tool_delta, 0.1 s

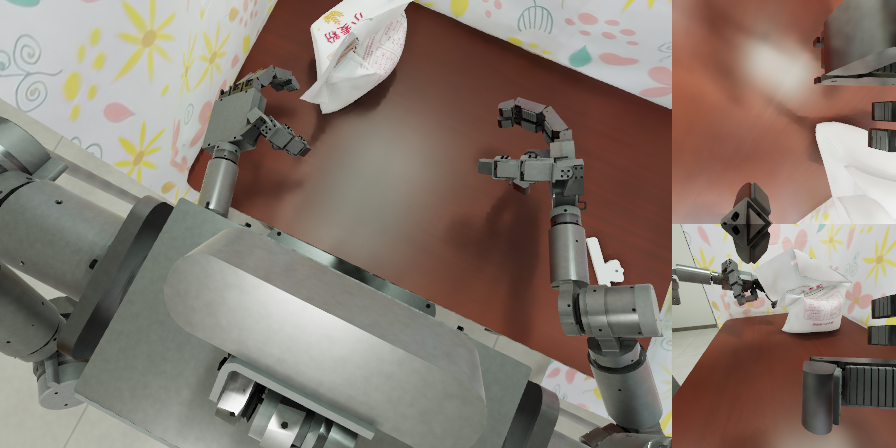R 272 735 249, -92 25 30, -39 -66 -64, 123, tips -60 -29 152, -105 -172 146, -77 -188 143, -6 -90 63. L -90 820 330, 72 68 -13, -25 44 87, 124, tips -61 49 146, -93 189 127, -70 214 122, -11 105 33. Camera 932, 0 99 17, 100 0 0

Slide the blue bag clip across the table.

R510496491504501499501t500500500i499499500m500500500r500500501 L500500500500500500501t500500500i500500500m501499500r500500500
